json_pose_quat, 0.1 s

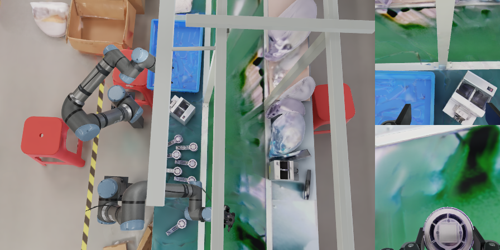R 746 -450 119, 45 -11 -89, -24 -97 0, 58. L 371 351 444, 50 0 -87, -1 -100 0, 88. Camera 486 -298 2127, -1 21 -98, 100 4 0
{"right": {"position": [0.746, -0.450, 0.119], "rotation": [0.030, 0.963, -0.120, 0.238], "gripper": 0.058}, "left": {"position": [0.371, 0.351, 0.444], "rotation": [0.001, -0.966, 0.004, -0.259], "gripper": 0.088}}

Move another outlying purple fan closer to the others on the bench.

{"right": {"position": [0.746, -0.450, 0.128], "rotation": [0.029, 0.963, -0.120, 0.240], "gripper": 0.018}}
